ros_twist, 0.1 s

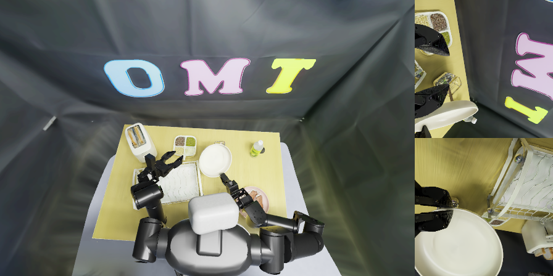R 370 -54 159, 70 47 -55, 50 23 83, 3. L 441 198 284, 76 -54 -36, -48 -84 26, 55. Camera 46 9 1357, 43 3 -90, 6 -100 0

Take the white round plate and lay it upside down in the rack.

right_twist: {linear: {x: 0.195, y: 0.144, z: 0.037}, angular: {x: 0.22, y: -0.42, z: 0.14}}
right_gripper: {position: 0.000}
left_twist: {linear: {x: -0.010, y: -0.022, z: -0.004}, angular: {x: -0.28, y: 0.05, z: 0.36}}
left_gripper: {position: 0.055}
